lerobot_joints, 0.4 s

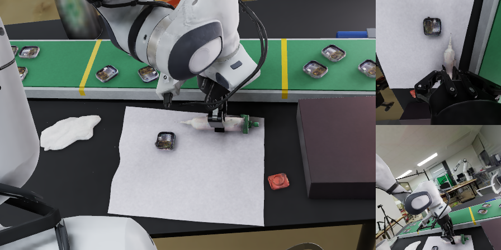R joints 12 29 -24 -133 31 156 55, 489 -136 21, -1 0 -100, 100 -5 -1, 27. Camera -123 -204 748, 63 14 -76, 9 -99 -11
{"j1.pos": 11.9, "j2.pos": 28.8, "j3.pos": -23.5, "j4.pos": -132.8, "j5.pos": 30.7, "j6.pos": 156.3, "j7.pos": 54.7, "grip.pos": 30}

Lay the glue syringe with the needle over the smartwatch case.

{"j1.pos": 14.8, "j2.pos": 24.0, "j3.pos": -27.0, "j4.pos": -136.0, "j5.pos": 28.0, "j6.pos": 155.1, "j7.pos": 56.4, "grip.pos": 0}
